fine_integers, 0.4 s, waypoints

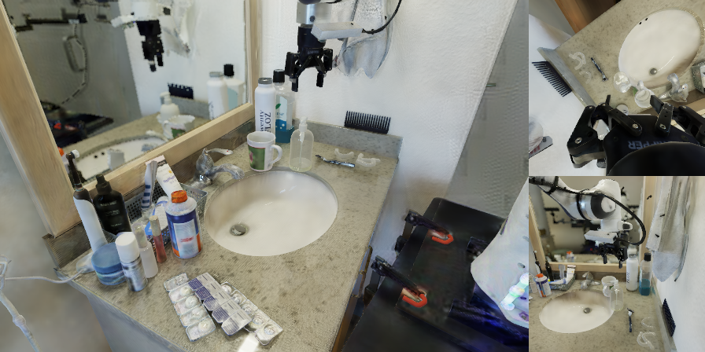R 577 -181 264, 2 -1 -100, 31 95 0, 87. Camera 114 573 496, 55 -66 -51, -77 -64 0
57709,-18140,26450,4931,30833,-72,8690

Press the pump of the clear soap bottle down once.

57058,-17879,26854,4904,31035,-96,8800
